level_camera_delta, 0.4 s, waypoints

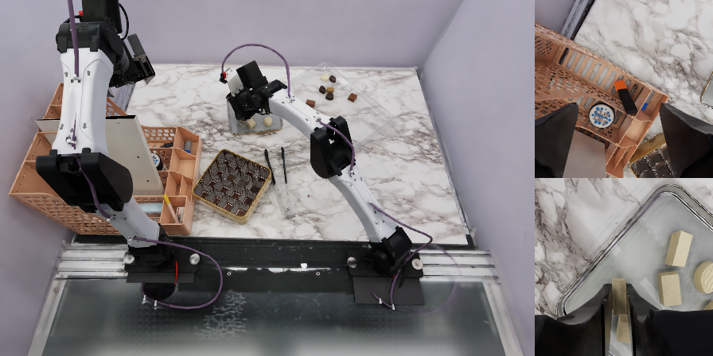R -96 805 694, -56 70 44, 61 0 79, 13. L -352 546 568, -32 77 55, 87 0 50, 86. Camera 839, 0 88 48, 100 0 0

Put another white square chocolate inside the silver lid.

R499497501501500501487 L500500500500500500500
